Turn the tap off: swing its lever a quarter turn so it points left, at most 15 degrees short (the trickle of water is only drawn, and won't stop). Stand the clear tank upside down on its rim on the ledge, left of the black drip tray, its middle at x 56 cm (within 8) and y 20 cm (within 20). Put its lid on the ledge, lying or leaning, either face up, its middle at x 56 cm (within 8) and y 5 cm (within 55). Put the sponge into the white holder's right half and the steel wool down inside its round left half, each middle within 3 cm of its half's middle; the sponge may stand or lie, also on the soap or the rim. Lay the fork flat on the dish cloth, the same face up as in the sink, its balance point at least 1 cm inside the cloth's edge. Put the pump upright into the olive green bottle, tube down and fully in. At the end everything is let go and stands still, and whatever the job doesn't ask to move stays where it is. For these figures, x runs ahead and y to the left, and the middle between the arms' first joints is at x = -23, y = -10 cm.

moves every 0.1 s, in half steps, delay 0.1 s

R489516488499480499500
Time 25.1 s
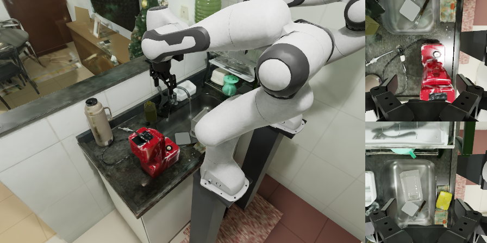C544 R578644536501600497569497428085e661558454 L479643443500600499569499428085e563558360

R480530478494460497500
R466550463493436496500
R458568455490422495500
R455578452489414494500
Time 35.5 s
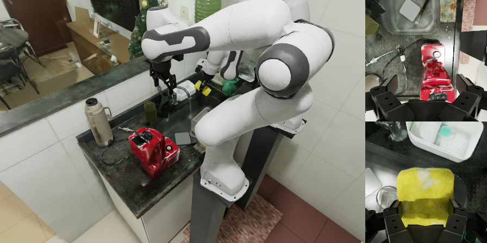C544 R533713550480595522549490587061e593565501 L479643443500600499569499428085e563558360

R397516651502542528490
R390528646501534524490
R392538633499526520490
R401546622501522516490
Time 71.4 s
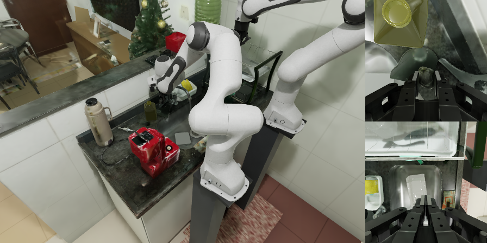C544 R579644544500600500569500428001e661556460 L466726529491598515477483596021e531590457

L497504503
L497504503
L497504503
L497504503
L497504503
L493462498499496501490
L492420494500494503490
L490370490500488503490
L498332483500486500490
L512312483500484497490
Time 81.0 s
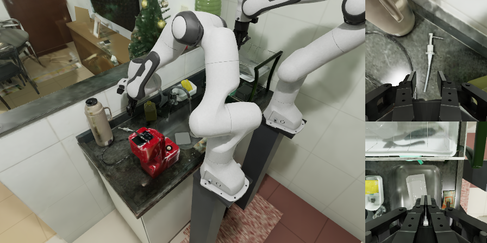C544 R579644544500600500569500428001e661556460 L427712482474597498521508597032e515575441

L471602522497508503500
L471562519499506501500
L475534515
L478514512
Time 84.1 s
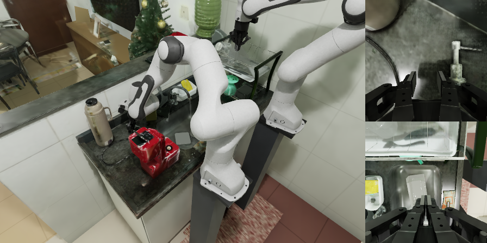C544 R579644544500600500569500428001e661556460 L421745482475597495524512596032e502600453

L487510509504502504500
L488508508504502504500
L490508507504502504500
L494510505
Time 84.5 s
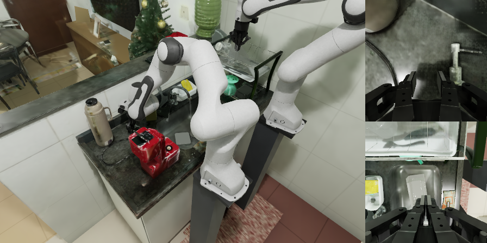C544 R579644544500600500569500428001e661556460 L420745482474596496525511596032e501601453

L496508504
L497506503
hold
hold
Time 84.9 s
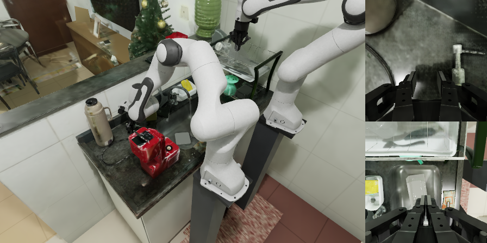C544 R579644544500600500569500428001e661556460 L420747483473596497525510596032e500602453

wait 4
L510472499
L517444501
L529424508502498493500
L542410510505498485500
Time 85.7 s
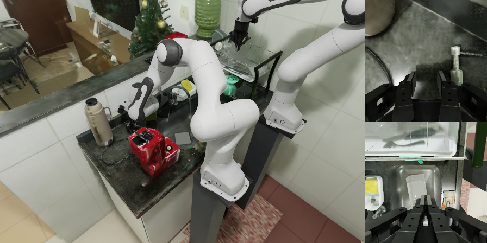C544 R579644544500600500569500428001e661556460 L419745484472596498525509596032e500601452

L556424516508496468500
L563442521511496457500
L563470523514496451500
L554492526517496451500
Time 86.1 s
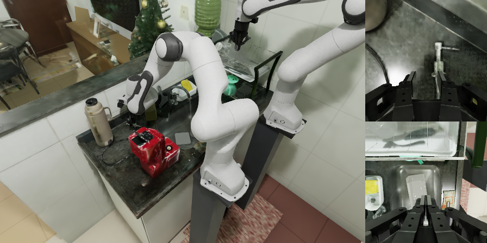C544 R579644544500600500569500428001e661556460 L424737489484599503524501597032e499593448

L536520518511498465500
L525542512506498478500
L518550508500500489500
L518556508499500493500
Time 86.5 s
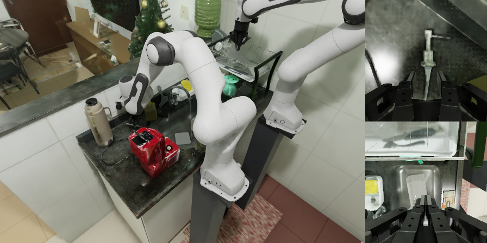C544 R579644544500600500569500428001e661556460 L428738492499600509522491597032e492592442

L514554509
L508550509
L503536506
L500522503
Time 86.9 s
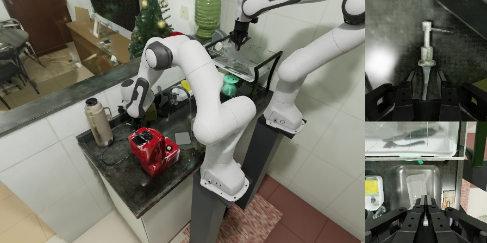C544 R579644544500600500569500428001e661556460 L430746492502600509522491597032e491597444

L499512501
L500504503
hold
L501504501
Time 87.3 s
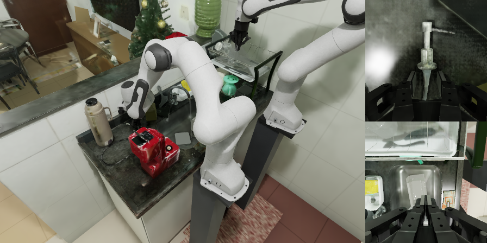C544 R579644544500600500569500428001e661556460 L430747493502600509522491597032e490599444

L503504500
L503504500
hold
hold
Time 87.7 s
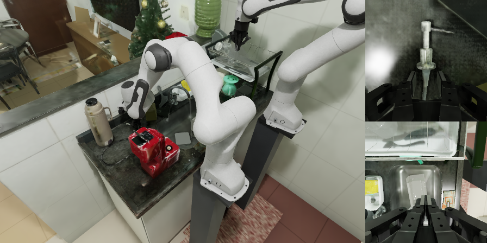C544 R579644544500600500569500428001e661556460 L430747493502600509522491597032e490599444

hold
hold
hold
R500500500500500500533 L501500499499500499468
R500500500500500500533 L501498499499500499468
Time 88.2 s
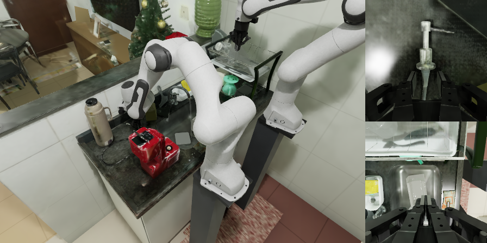C544 R579644544500600500569500428003e661556460 L430747493502600509522491597030e490599444

R500500500500500500530 L501498499499500499471
R500500500500500500522 L501498499499500499481
R500500500500500500514 L500498497499500499488
R500500500500500500506 L500498497499500499489
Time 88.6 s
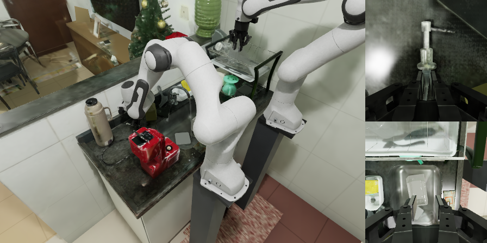C544 R579644544500600500569500428031e661556460 L430747493502600509522491597011e490599444

L502458493499500499489
R499500499 L500416489
L505364482501510501490
L512320475501518501490
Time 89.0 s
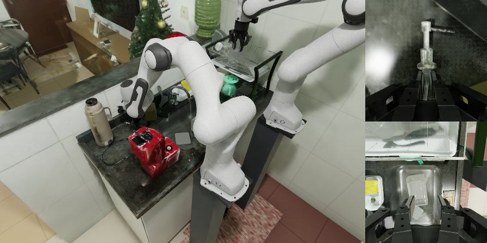C544 R579644544500600500569500428034e661556460 L429744494502600509522490597011e491596443

L531312466506544503490
L548322461508564503490
R465492483501482507500 L558354457511580506490
R435484468501464516500 L564382457513586505490
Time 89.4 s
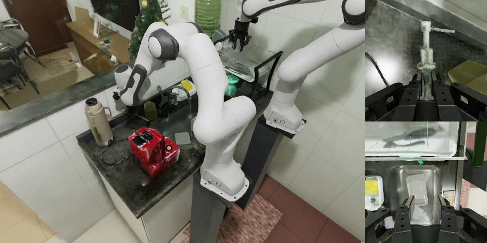C544 R579643544499600500570500428034e661556460 L428720494502599513543487590011e496581435

R393474447499440525500 L564406460513590505490
R365468429497426532500 L561418463514592506490
R353462424496418537500 L558426465514592506490
R350460424496416537500 L556428469515592508490
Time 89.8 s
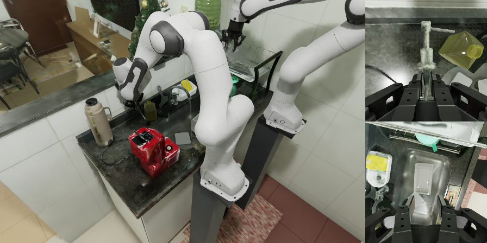C544 R564641538489599501585510449034e663556463 L434706491507598519577483561011e499570425

R348458428494416538500 L558430471517592506490
R347460432495414535500 L556428472518592508490
R345462436495414535500 L560428474522592506490
R341464438496414534500 L562428475525590504490
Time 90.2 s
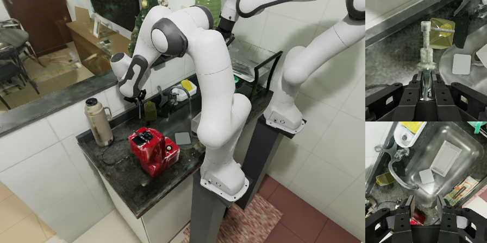C544 R543634525471595493595528487034e664555472 L439697490514596522597482517011e501565417

R334474439496416534500 L567426478531588501490
R327486440497418532500 L570426478534586498490
R322510444498426527500 L577424483541580494490
R321532448498434524500 L581422484546576490490
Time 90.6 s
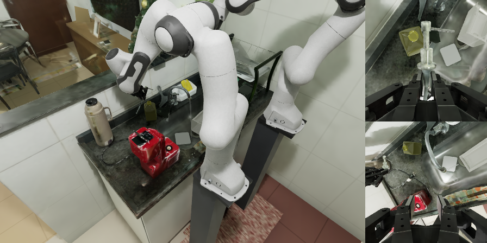C544 R522630514460589478586544525034e655552482 L446687489526592529594483470011e504561411

R320554454499444520500 L589422490556564481490
R322568458501452518500 L594424495562556472490
R334568466504460516500 L588432497559544470490
R347564471502464514500 L578442499556536469490
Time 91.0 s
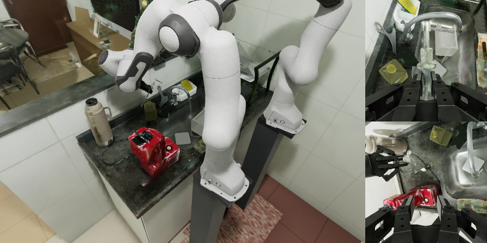C544 R500636505458584466571553545034e634550486 L457676490548578541576486437011e507558406

R373550479502470511500 L562454502545526475490
R394536486502476511500 L549464503536520480490
R427520495501484507500 L532482505522512488490
R452508495500488506500 L521494505512506492490
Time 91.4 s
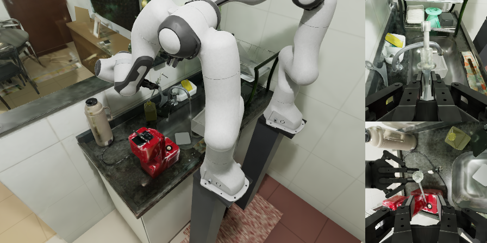C544 R485644501459583463563555555034e616552485 L466668489563561549565493424011e506558404

R469500496498490504500 L513502505504504496490
R478498494496492504500 L508504503
R480498494496492504500 L507504502
R483500494496492504500 L508504500
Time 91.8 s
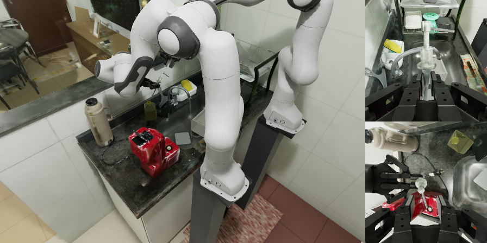C544 R482645501459583463561556556034e612553485 L467667490565558549563495423011e505558404

R486502497497494503500 L507504499
R489504500 L504504499
R494504500
hold
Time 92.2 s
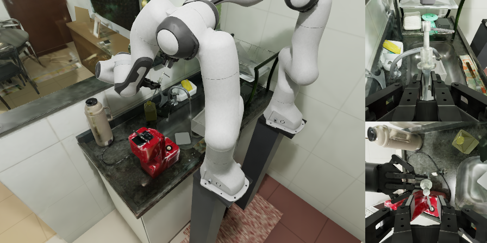C544 R480645501458582461559557557034e610554485 L467668490566557549563494422011e505559404

hold
hold
hold
hold
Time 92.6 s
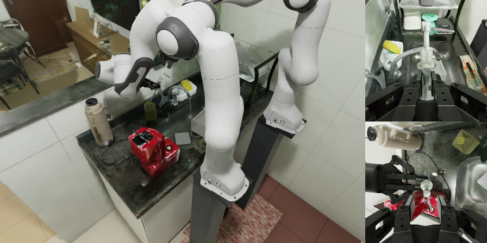C544 R480645500459582460559557557034e609554485 L467668490566557549563494423011e504559404

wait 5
R492516494
R481536485497500500500
R475548482
R471556483
R469554488
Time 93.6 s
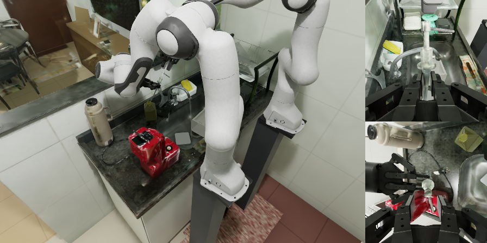C544 R479648498459581458559559556034e608555484 L467668490566557549563494423011e504559404

R466546490
R469530496
R475520499
R479512503
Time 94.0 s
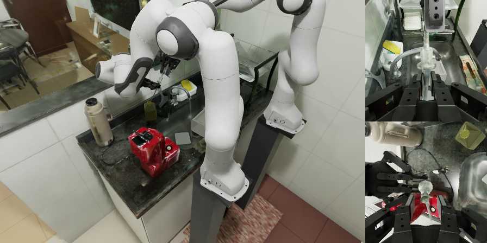C544 R477653496460581458559558556034e604556484 L467668490566557549563494423011e504559404

R483508505
R484508507
R486508505
R487508504
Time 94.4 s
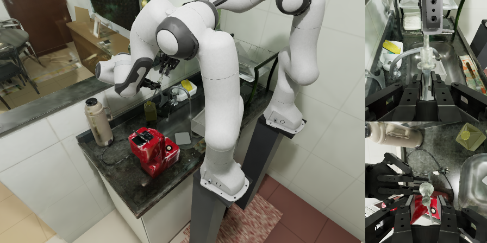C544 R476654496459581458559558556034e603556484 L468668490566557549563494423011e504559404

R491508503
R494504503
R498502504
R500498506
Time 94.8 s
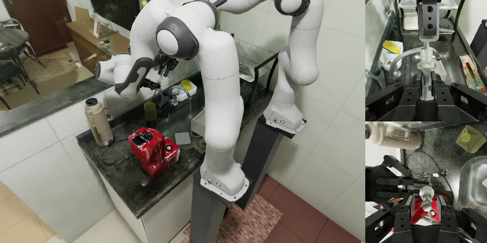C544 R474655496459582460559558557034e601557483 L468668490566557549563494423011e504559404

R501496504
hold
R503498497
R503500494
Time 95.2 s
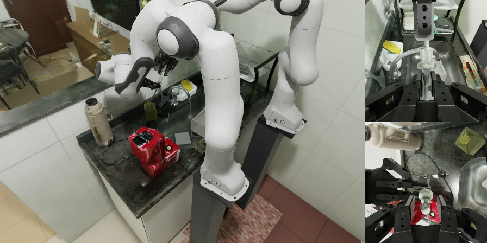C544 R474655497458582460559558556034e601557484 L468668490566557549563494423011e505558404

R503500494
R503500497
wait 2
R503500500500500500466
R503500500500500500466
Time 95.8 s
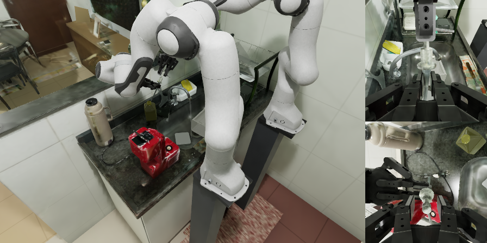C544 R474655497458582460559558557031e601557484 L468668490566557549563494423011e505558404

R503500500500500500469
R503500500500500500478
R504498499500500500482
R504498499500500500482
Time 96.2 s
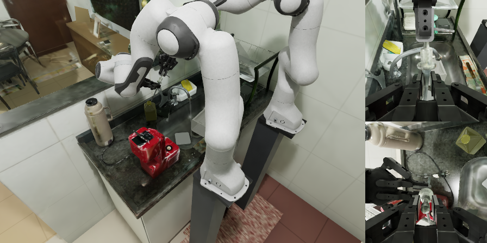C544 R474655497458582460559558556018e601557484 L468668490566557549563494423011e505558404

R504498499500500500482
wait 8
R501498499 L499500501500498500529
L497500500500498500529
R499498499 L470476479500498500527
L445454458500500500519
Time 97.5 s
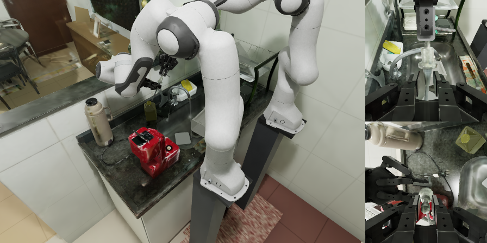C544 R475654497458581460559558556018e602557484 L468668490565557549563494423025e505558403

R496502501 L417436419493498510510
R496504501 L402426386484500521500
R481502515502500496490 L400432361472498532500
R466498529506500492490 L408436348463498537500
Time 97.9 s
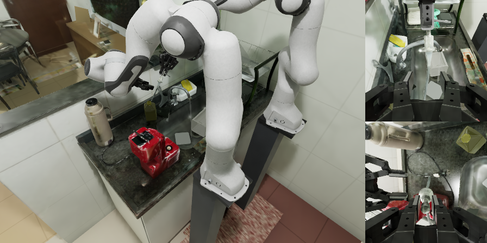C544 R475654496458581459559558556018e602557484 L456661480560563549565498424040e507557400

R439522543521500478490 L419444346459496541500
R415546555534502463490 L423450347456494544500
R392574560546502449490 L428460362460492542500
R376592561553504442490 L438468372463492540500
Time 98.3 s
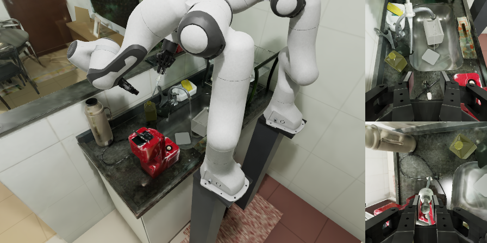C544 R470655501466588467562548562018e596560483 L441653457543582537566500425040e517553395

R376594558551504447490 L455480399471492530500
R382590558550506451490 L468488418475492523500
R402574553542506460490 L483498447483494514500
R420558550536506469490 L494504467487496507500
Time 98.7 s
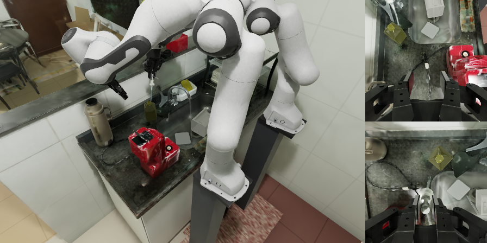C544 R457666506489599487569517570018e577575481 L433648443527592528568502426040e524551392

R442536540526506478490 L501506480489496502500
R462520533517506486490 L501506486490496501500
R476510527512506492490 L499506487492496500500
R486506526509506495490 L500504489493496501500
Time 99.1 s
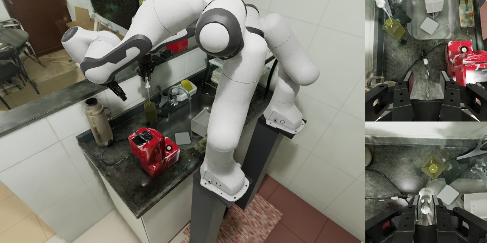C544 R450671508498600497570504571018e566588480 L433648441526593525568501426040e525551391

R492506527509506495490 L500504492494496500500
R495508524507506496490 L500502494
R492508518506506497490
R490504510
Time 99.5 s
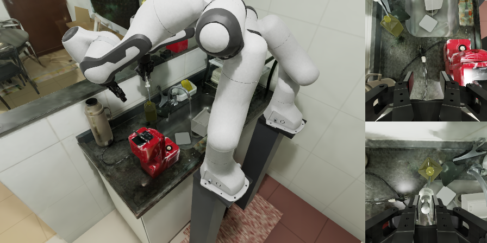C544 R450672511500600500572500570018e565590481 L432649440525594523569499428040e525551391

R491498503
R493494498
R497492497
R500494497
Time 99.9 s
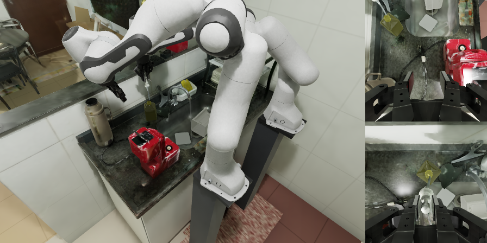C544 R448672512501600501572499569018e564592481 L432649440525594523569499428040e525551391

R503498497
R504500499
R504500499
R504500499
R504500499
R504500499
R504500499
R504500499
R504500499
R504500499
hold
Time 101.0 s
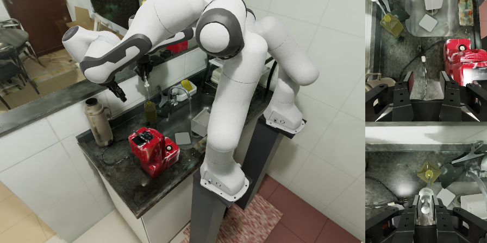C544 R448672512500600501572499569018e564592481 L432649440525594523569499428040e526551391

hold
R501496499
R500496497
hold
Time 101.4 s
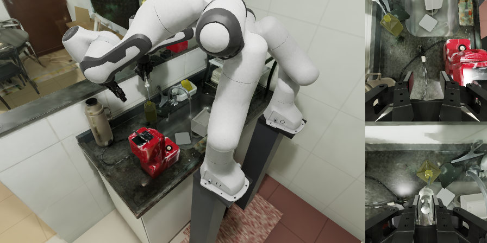C544 R449672512501600501572499569018e564592481 L432649440525594523569499428040e526551391

hold
hold
hold
hold
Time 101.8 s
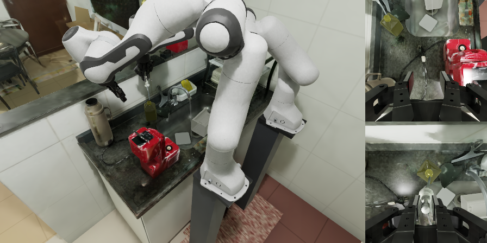C544 R449671512501600500572499569018e564592481 L432649440525594523569499428040e526551391

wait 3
R493506504
R490512507
R486516508
R481522512
R481524512
R481522512
R480520511
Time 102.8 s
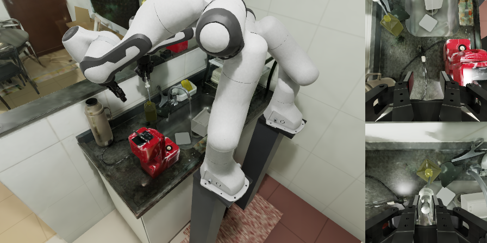C544 R449673512501600500573499569018e564592482 L432649440525594523569499428040e526551391

R480520508
R479520506
R480522505
R481524506
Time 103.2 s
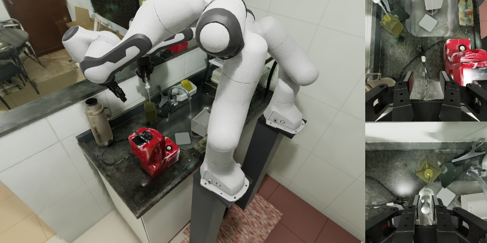C544 R449675512501600500573499569018e563593482 L432649440525594523569499428040e526551391

R481526509
R483526508
R483526508
R483520508
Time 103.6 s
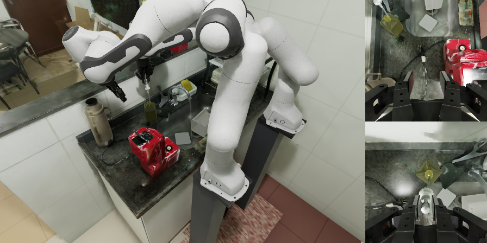C544 R449677512501600500572499569018e563594482 L432649440525594523569499428040e526551391

R484516507
R486512508
R486510508
R486510508
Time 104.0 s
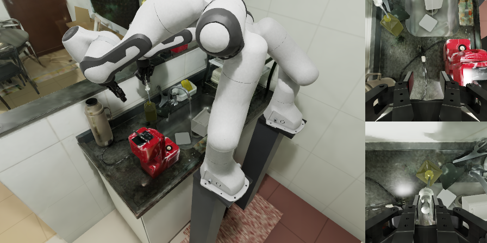C544 R448678512501600500573499569018e562595482 L432649440525594523569499428040e526551391

R486510508
R486508505
R487506504
R490502501
R494500500
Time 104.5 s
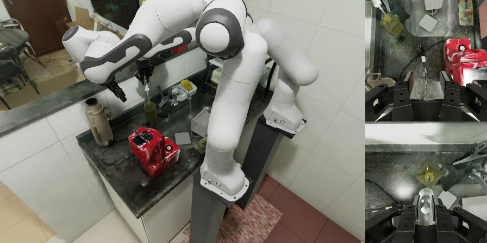C544 R447680513501600501573499569018e562596482 L432649440525594523569499428040e526551391

hold
hold
hold
hold
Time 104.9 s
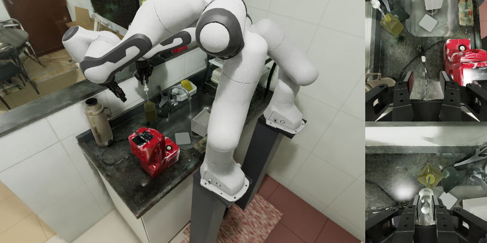C544 R446680513500600501572499569018e561597483 L433649440525594523569499428040e526551391

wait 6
R503508500
R503518500
R503530503
R501538504
R500544506
R497546508
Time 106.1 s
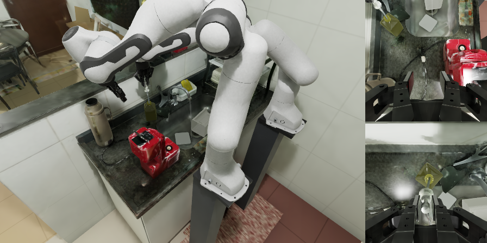C544 R447683514502600501572498569018e561598483 L433649440525594523569499428040e526551391

R494546508
R494544508
R494542508
R494542508
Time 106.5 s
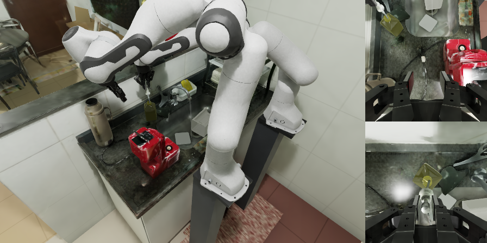C544 R448690515502600501572498569018e560601484 L433649440525594523569499428040e526551391

R496540507
R496540507
R497534506
R496530504
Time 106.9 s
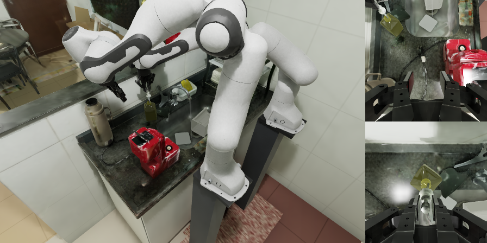C544 R448694516502600501572498569018e559603484 L433649440525594523569499428040e526551391

R494528503
R494526503
R494526503
R494526503
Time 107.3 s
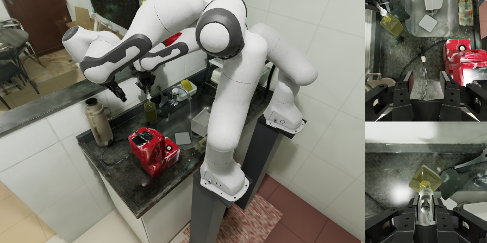C544 R448698517502600501572498569018e558604485 L433649440525594523569499428040e526551391

R496526501
R496526501
R494526500
R496526498
